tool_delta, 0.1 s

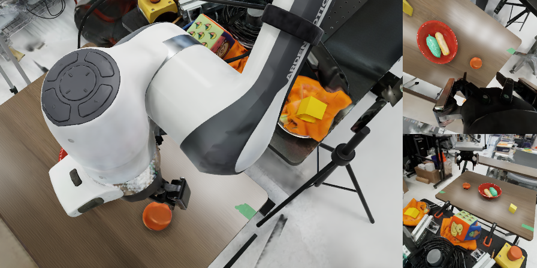R -101 576 162, 1 100 1, 97 -1 -23, 84. Camera 686, -2 90 44, 100 2 0

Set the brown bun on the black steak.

done
